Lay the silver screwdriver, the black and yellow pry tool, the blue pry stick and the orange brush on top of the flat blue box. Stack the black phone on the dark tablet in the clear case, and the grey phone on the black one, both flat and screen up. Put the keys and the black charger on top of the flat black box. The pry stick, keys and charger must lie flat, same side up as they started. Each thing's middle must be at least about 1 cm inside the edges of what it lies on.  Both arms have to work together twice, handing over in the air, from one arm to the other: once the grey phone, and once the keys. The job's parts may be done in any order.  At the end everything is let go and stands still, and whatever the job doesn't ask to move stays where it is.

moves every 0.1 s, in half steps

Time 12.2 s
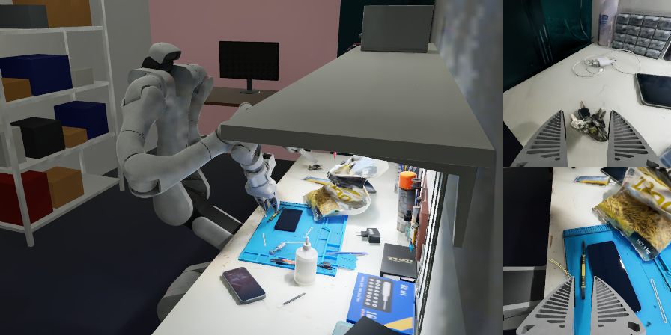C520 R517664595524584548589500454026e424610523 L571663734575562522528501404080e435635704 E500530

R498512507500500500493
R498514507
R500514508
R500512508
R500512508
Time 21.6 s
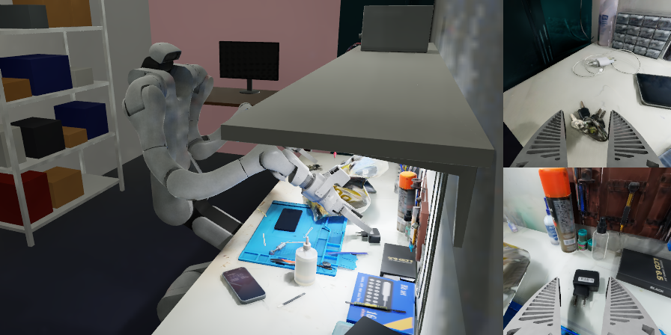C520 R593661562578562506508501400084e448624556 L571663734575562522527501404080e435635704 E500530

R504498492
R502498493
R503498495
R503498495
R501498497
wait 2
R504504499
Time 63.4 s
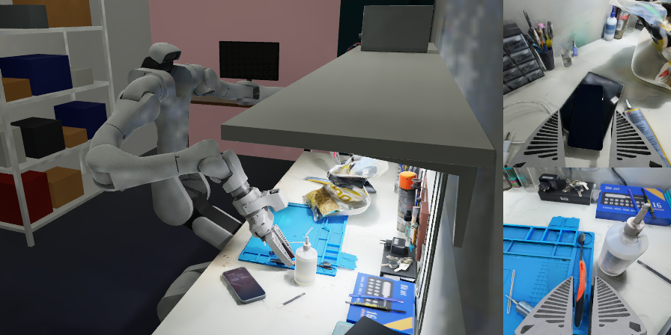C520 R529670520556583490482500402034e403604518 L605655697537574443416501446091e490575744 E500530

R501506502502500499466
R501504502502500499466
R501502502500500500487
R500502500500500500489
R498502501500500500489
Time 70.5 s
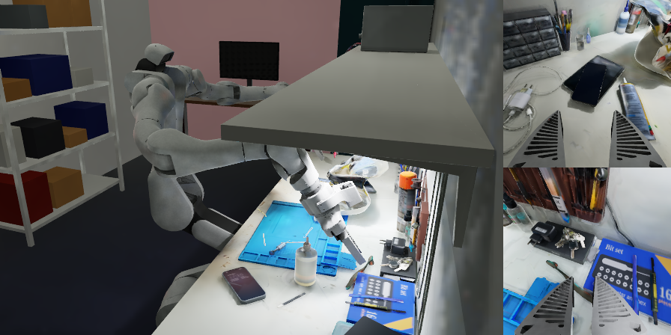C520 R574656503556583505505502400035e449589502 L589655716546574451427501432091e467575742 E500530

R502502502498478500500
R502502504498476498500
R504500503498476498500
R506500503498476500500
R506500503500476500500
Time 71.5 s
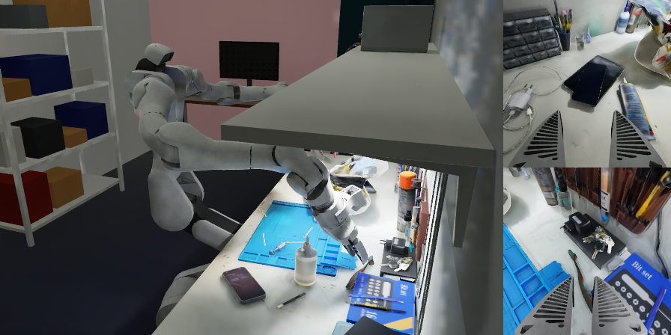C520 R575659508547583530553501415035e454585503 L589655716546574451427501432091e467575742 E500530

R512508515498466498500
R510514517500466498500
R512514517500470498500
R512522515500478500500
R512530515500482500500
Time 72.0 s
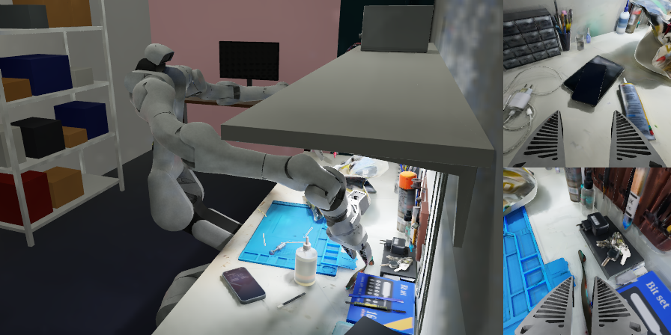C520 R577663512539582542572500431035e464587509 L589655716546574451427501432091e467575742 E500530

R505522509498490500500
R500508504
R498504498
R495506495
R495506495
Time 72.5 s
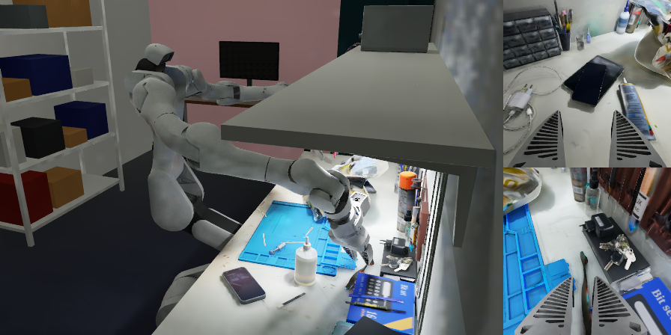C520 R578664514538582543575500433035e467588512 L589655716546574451427501432091e467575742 E500530

R495506495
R497506494
R500502496
hold
hold
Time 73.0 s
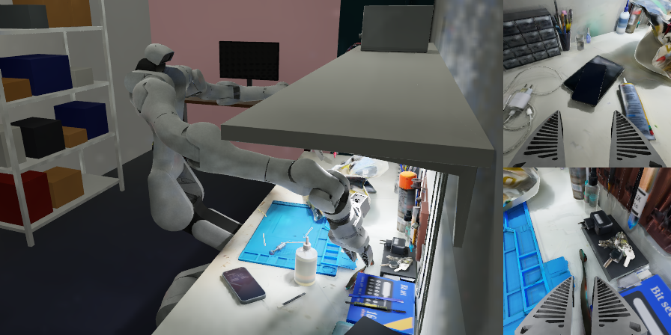C520 R578665513538582542574500433035e467588512 L589655716546574451427501432091e467575742 E500530

hold
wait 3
R500506502500500500486
R500510504500498500486
R502510502500498500494
R502512502
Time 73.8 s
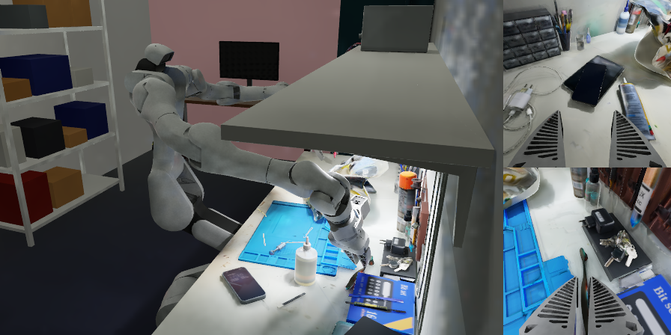C520 R578667513537583542575500434020e468588513 L589655716546574451427501432091e467575742 E500530

R502512504498500502500
R500510504
R502508504
R502512500
R502512500500498500500
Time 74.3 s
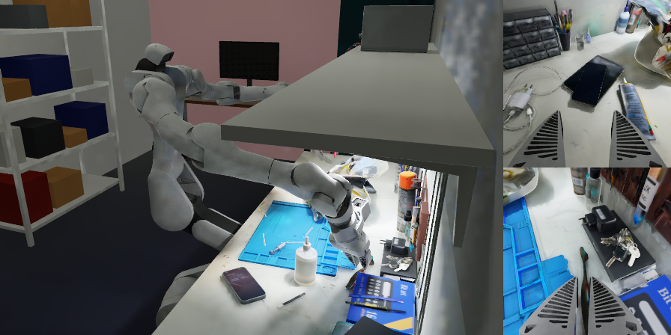C520 R578669514536583542575500434020e470589514 L589655716546574451427501432091e467575742 E500530

R502512500
R502510502e502494500
R502508502e497494494
R500500500500500500500
R500500500
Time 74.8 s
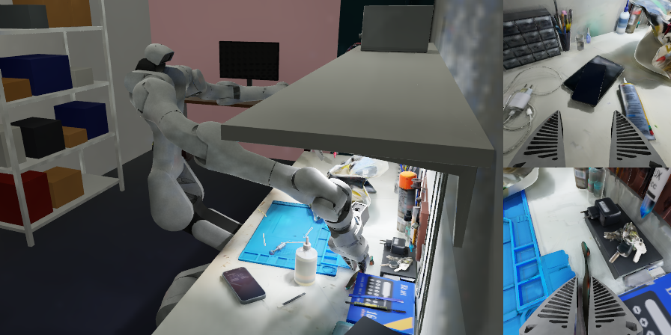C520 R577672513535584542576501435020e471588515 L589655716546574451427501432091e467575742 E500530

hold
R504498501
R502498504500500498480
R502498504500500498480
R498500500500500500490
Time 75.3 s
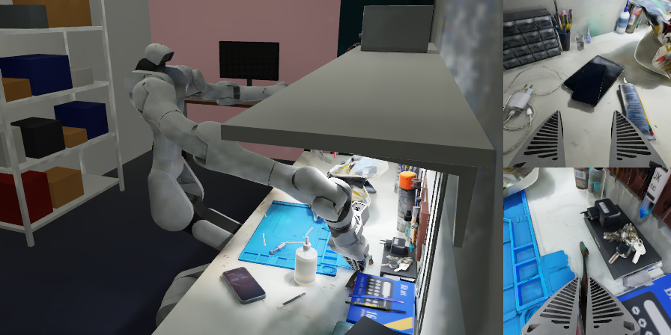C520 R577672513535584541576500435011e471588515 L589655716546574451427501432091e467575742 E500530

R500500500502502500490
R500500502502500500490
hold
hold
hold
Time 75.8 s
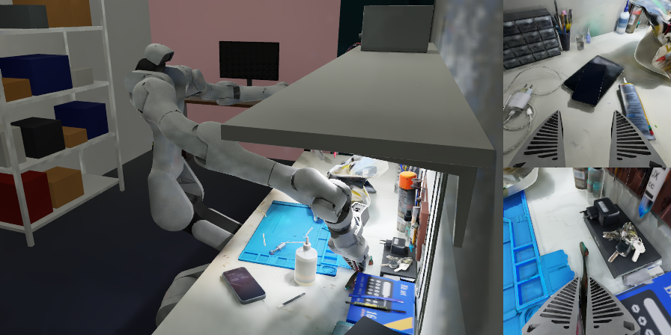C520 R577672513535584542576501435011e471588515 L589655716546574451427501432091e467575742 E500530

hold
R502500502500500500514
R502500502500500500505
hold
R500502498e495498493
Re495498495
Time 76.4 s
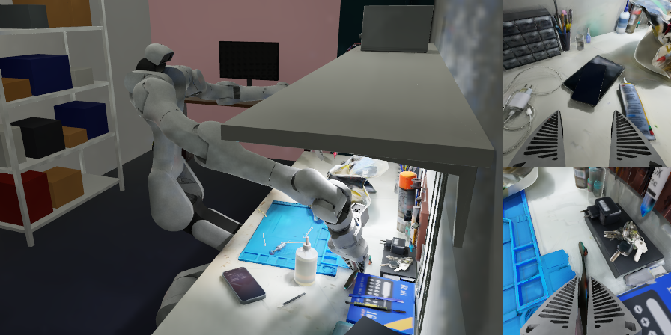C520 R577673514535584542576501435015e471588515 L589655716546574451427501432091e467575742 E500530

R506498497
R504502498
R500504500
R500504500
R500504500
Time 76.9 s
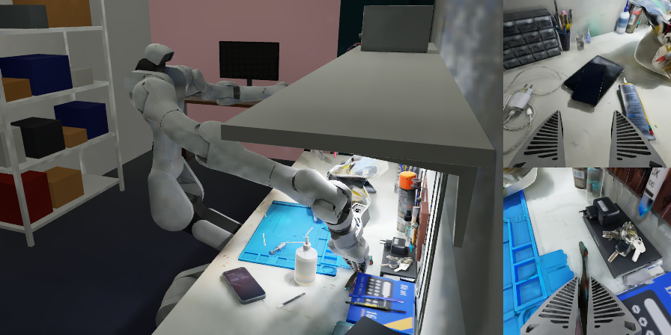C520 R577673513535584542576501435015e472588516 L589655716546574451427501432091e467575742 E500530

R500506500e495500495
R500500500
R500500500
R498500500
R498500496
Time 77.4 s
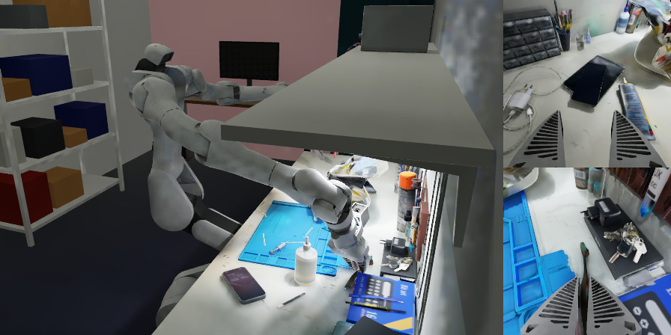C520 R577673514535584542576501435015e471587515 L589655716546574451427501432091e467575742 E500530

R500502496500502500485
R500502496502502500485
R500502498502500500490e505504505
R500502502500500500490
R500502504500500500490
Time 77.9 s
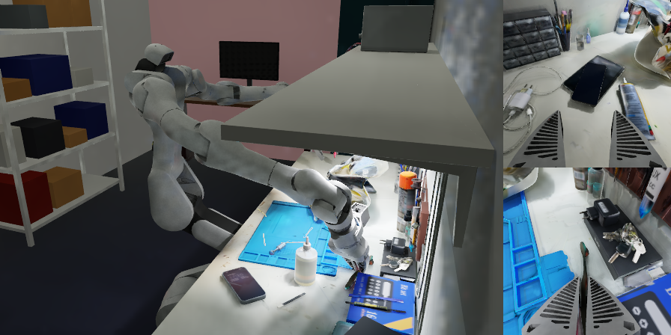C520 R578673514536583542576501435011e471587515 L589655716546574451427501432091e467575742 E500530

R498502496
hold
hold
hold
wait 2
R500486502500502500490
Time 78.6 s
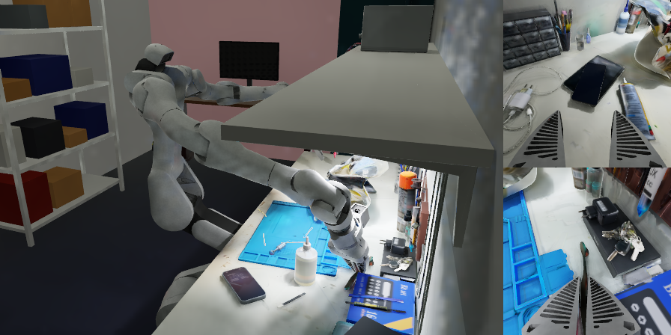C520 R577672513536583542576501435011e470587514 L589655716546574451427501432091e467575742 E500530

R500472502500506500490
R501460490498514500490
R504454483500518498490
R507452475500526498490
R508458465500534498490
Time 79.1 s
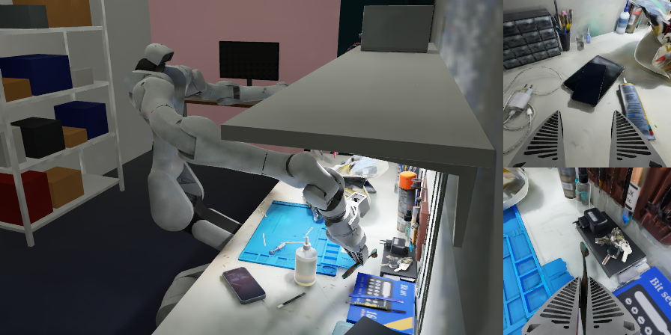C520 R578664512542583537565501424011e462582506 L589655716546574451427501432091e467575742 E500530

R507464457500540498490
R506472451500544500490
R502484451500542502490
R502492451498540502490
R500496454498540502490
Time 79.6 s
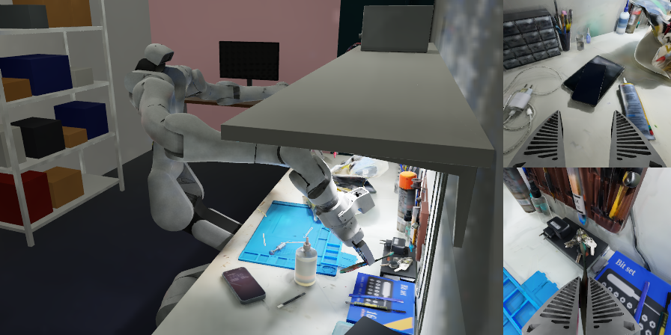C520 R581658501553583519532501405011e455580501 L589655716546574451427501432091e467575742 E500530

R499498458498538502490
R499500456498536502490
R499500458498534502490
R499502460498534502490
R502502466498534502490
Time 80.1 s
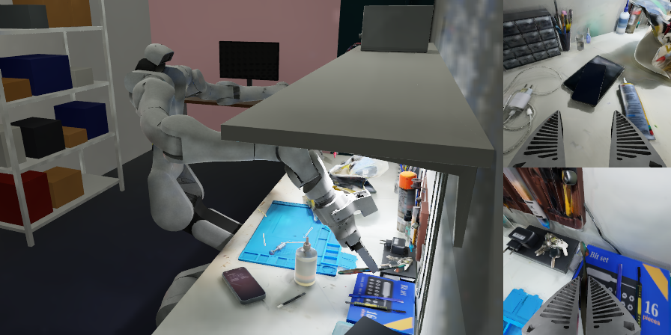C520 R581658491556583500500501400011e455581502 L589655716546574451427501432091e467575742 E500530

R502506466500532502490e512524513
R502508466500530502490e512526515
R493534475500524504490
R498534482500520502490
R503524488500512500490
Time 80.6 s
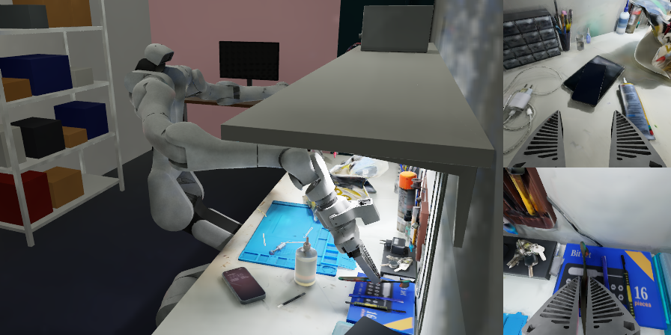C520 R581662485553584489478501402011e457586504 L589655716546574451427501432091e467575742 E500530

R503522496
R503514494
R501512492
R501506492498500500514
R499504494498500500513
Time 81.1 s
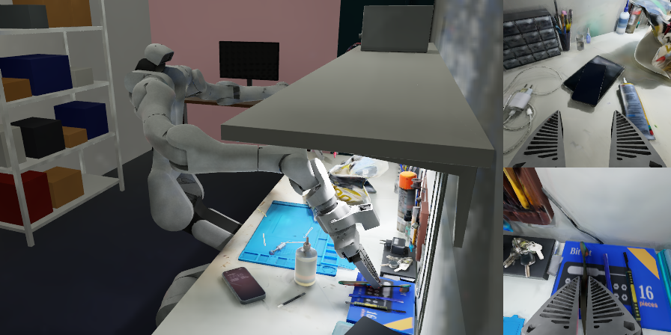C520 R582665485553584489477501403016e457587505 L589655716546574451427501432091e467575742 E500530

R501500494498500500511
R501500494
R501498492
R499498492
R500500496
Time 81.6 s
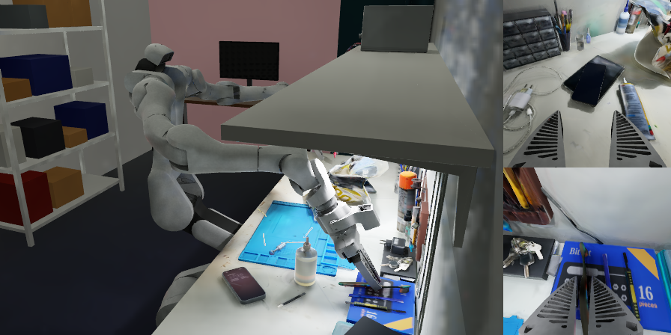C520 R582665485553584488477501403021e457587505 L589655716546574451427501432091e467575742 E500530

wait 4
R500474498
R500450500
R484432536
R466428569501498496500
R448456585500496496518
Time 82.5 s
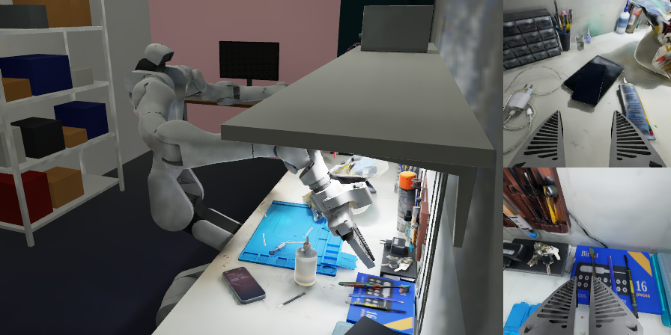C520 R577652494555583488478501402025e452584501 L589655716546574451427501432091e467575742 E500530

R442476588498498498518
R439484598500492498510e445502483
R443482608500484496500e448498484
R433506615500472500500
R442502618502460500500
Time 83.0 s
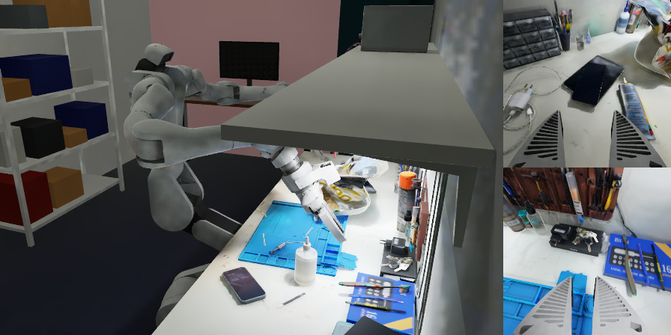C520 R563648521558581497494501400038e439582497 L589655716546574451427501432091e467575742 E500530

R457500594500456498500
R465504577500458498500
R471506562500460500500
R474504554500462500500e488504499
R477504545502466498500e486506500
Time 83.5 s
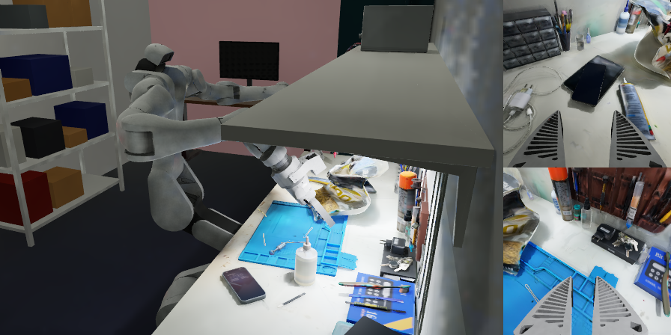C520 R557646539558579518531499405038e433578495 L589655716546574451427501432091e467575742 E500530

R463528545502468504500
R462524535502468504500
R467508528502470500500
R462510521502472500500
R448528522502472502500
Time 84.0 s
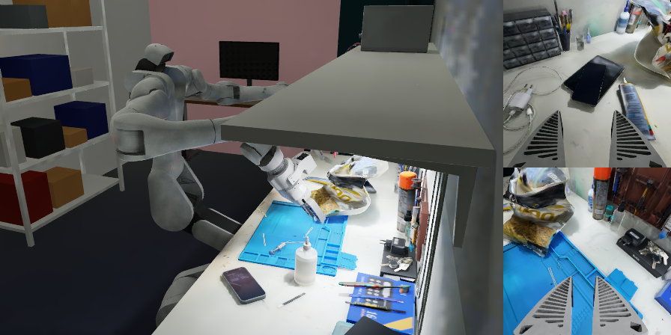C520 R550647546552578534556498417038e427579495 L589655716546574451427501432091e467575742 E500530

R435542512503474506500
R428548505503476508500
R423550495503480508500e447542513
R418550490503484508500e444568519
R416546490505486507500
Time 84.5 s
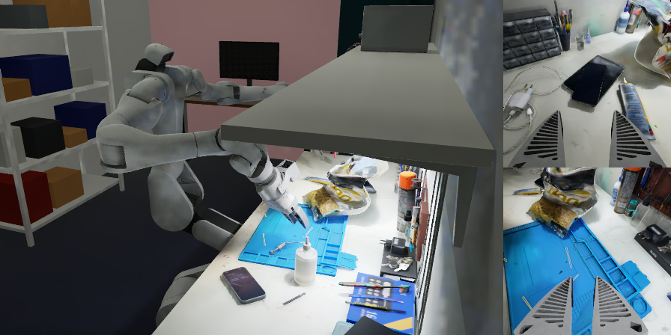C520 R535652544544579543571498430038e416586497 L589655716546574451427501432091e467575742 E500530

R422534489505484505500
R424532485504484503500
R425532479504486501500e439546526
R447536492504490501500e459540523
R477532509506494499500
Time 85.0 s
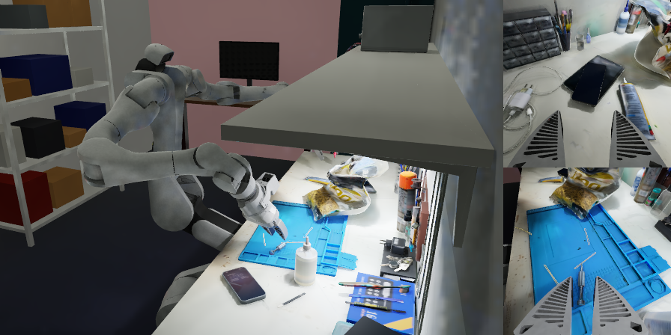C520 R520660541538579549580500439038e404595501 L589655716546574451427501432091e467575742 E500530

R491518507
R496506502
hold
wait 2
R507512511
R515526522500502500500
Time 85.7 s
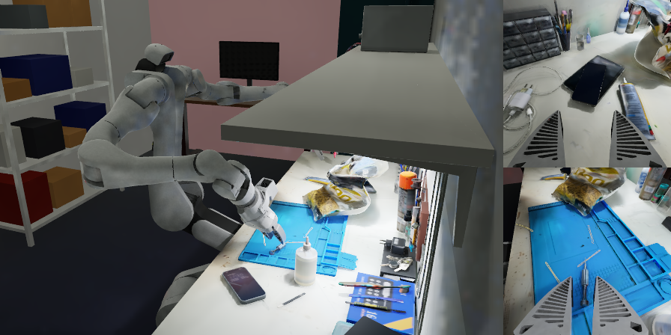C520 R520664543537578550580501440038e404596502 L589655716546574451427501432091e467575742 E500530

R521524526
R519524524
R514522512e511522509
R511518505e505526511
R508512501
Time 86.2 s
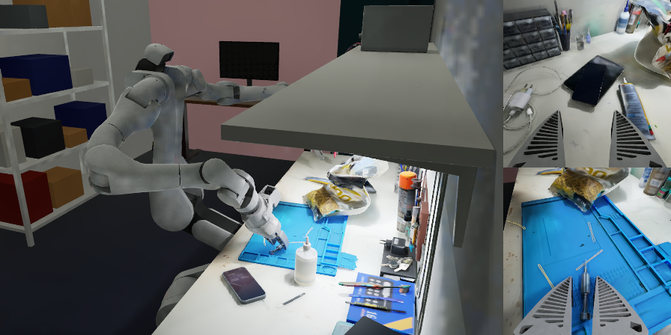C520 R522671546537578550580501440038e406600503 L589655716546574451427501432091e467575742 E500530

R504508500
R504502500500502500461
R504500500500502500461
R502500500500500500482
R500500502500500500487
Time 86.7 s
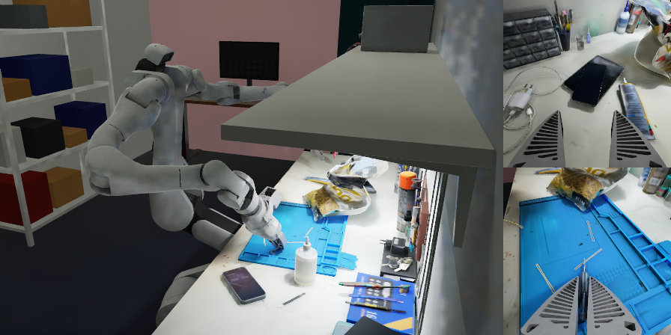C520 R523672546538578550579500439014e406600504 L589655716546574451427501432091e467575742 E500530

R500498502500500500487
R502498500500500500487
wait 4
R500474500
R500450500
R521420504502506500490
R539404503502514500490
R569408490501522496490e556504495
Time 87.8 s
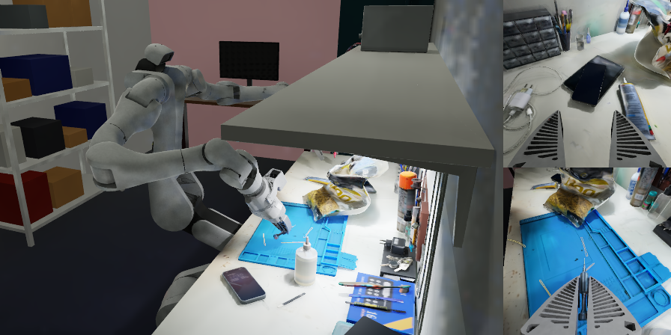C520 R528656545541578547574501433014e411598502 L589655716546574451427501432091e467575742 E500530

R584424482501528496490e569514502
R597442468501536496490
R605452449500540496490
R602470429500542496490
R603480419501542496490
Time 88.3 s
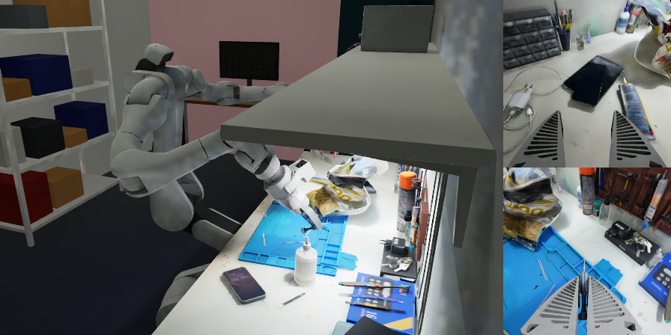C520 R551648532555578530548500412014e429603505 L589655716546574451427501432091e467575742 E500530

R593496420502540498490e571516522
R589500421502540498490e569512524
R582504413500540498490
R579510420502538500490
R579516422502536500490
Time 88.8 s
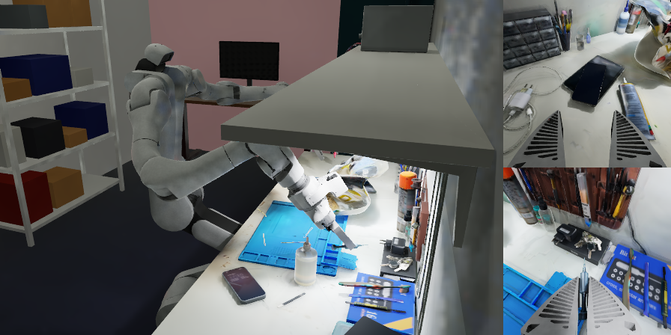C520 R571652509562578508514500401014e447607512 L589655716546574451427501432091e467575742 E500530

R581514418502538500490
R573518425502534500490
R567522441502530498490
R548530462500520498490
R527544489502508498490e506500503
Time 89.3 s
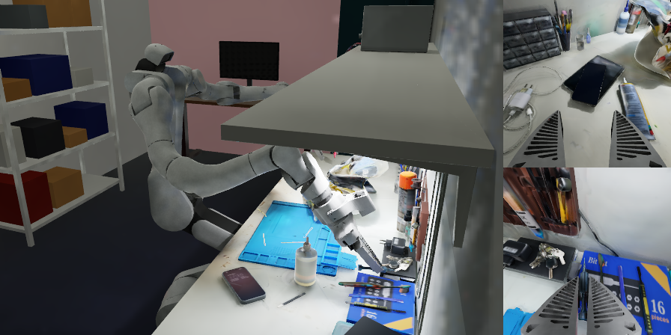C520 R585660494562579493489500401014e461607521 L589655716546574451427501432091e467575742 E500530

R513536494e491498489
R503522488
R501516496
R500516502
R500510502500500500514
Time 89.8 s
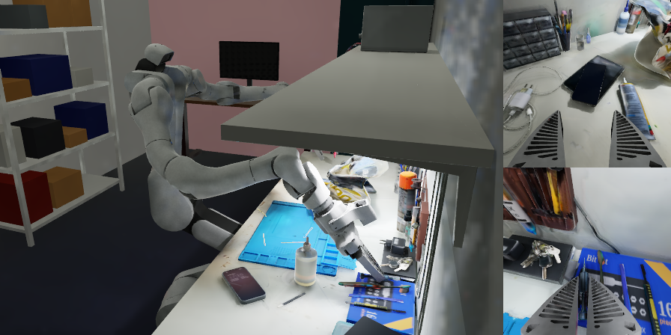C520 R586664492562578492488500401014e459607520 L589655716546574451427501432091e467575742 E500530

R500506502500500500511e497496492
R502504502500500500509e497494492
R501498496
R504496500
R502498502
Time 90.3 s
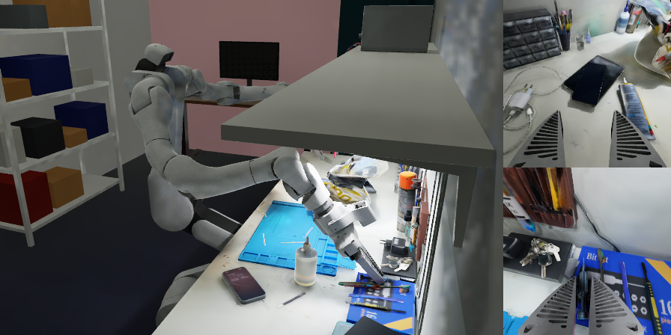C520 R586665492562578492488500401023e459607519 L589655716546574451427501432091e467575742 E500530

hold
hold
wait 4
R500474498
R500446498
R472432467499506494540
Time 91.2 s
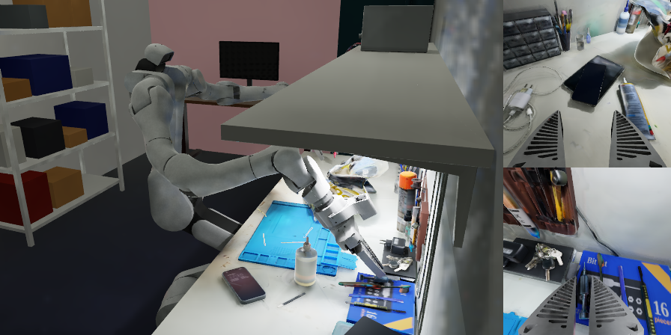C520 R586657491563577492487501401032e457606518 L589655716546574451427501432091e467575742 E500530

R444432440499512488540
R421470433497514490540e408510457
R418494439497514492540e396508458
R415496430493516491530
R413502444493516491513
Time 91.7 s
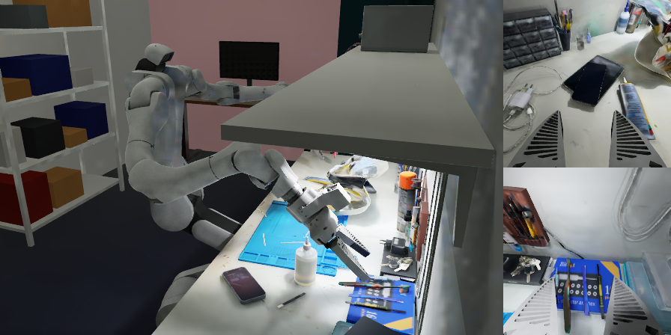C520 R569645474571568481473501404098e437609511 L589655716546574451427501432091e467575742 E500530

R407514463495518493500
R404516473497520492500e395534517
R391520485497524490500e383544536
R376522489495530491500
R368532512497532490500
